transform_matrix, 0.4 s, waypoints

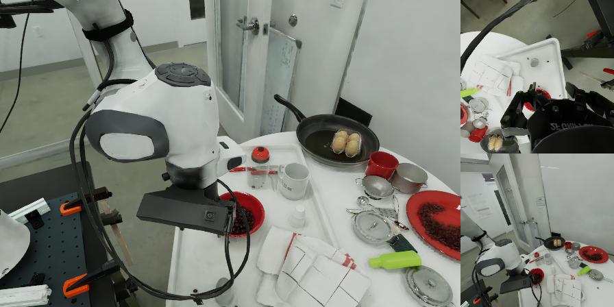R 380 -129 220, 1 0 -100, -77 64 -1, 72. Camera 280 -451 710, 35 68 -65, 89 -46 0
matrix: -0.644 -0.765 0.006 0.380 -0.765 0.644 -0.005 -0.129 0.000 -0.007 -1.000 0.220; gripper: 0.072

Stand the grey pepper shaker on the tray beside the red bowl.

matrix: -0.587 -0.810 -0.003 0.395 -0.810 0.587 -0.002 -0.165 0.004 0.001 -1.000 0.167
